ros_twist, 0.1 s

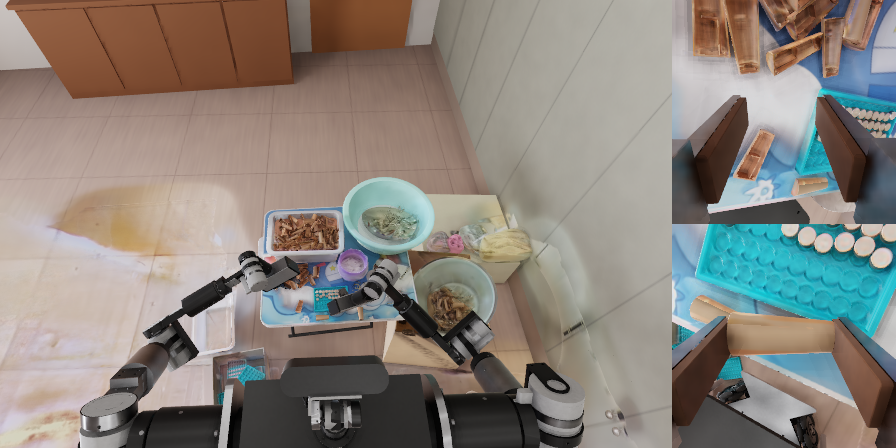R 441 -35 54, 21 32 -92, 37 -90 -23, 47. L 532 131 73, 13 -39 -91, 28 -87 41, 33. Camera -91 12 1357, 57 -3 -82, -4 -100 1

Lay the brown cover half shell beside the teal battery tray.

right_twist: {linear: {x: 0.000, y: 0.008, z: 0.003}, angular: {x: -0.12, y: 0.03, z: -0.08}}
right_gripper: {position: 0.041}
left_twist: {linear: {x: 0.014, y: 0.010, z: -0.002}, angular: {x: 0.18, y: -0.03, z: 0.02}}
left_gripper: {position: 0.034}
